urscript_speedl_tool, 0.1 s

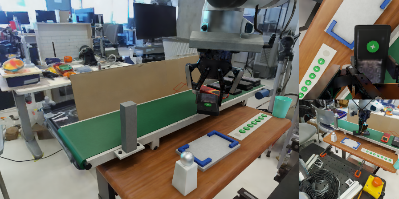R 159 192 480, -2 100 1, -96 -2 27, 53. Camera 295, 1 37 93, 100 -2 0

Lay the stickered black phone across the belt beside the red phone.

speedl(in_tool([-0.159, -0.008, 0.002, -0.01, 0.01, -1.00]), a=5)
rq_move(152)
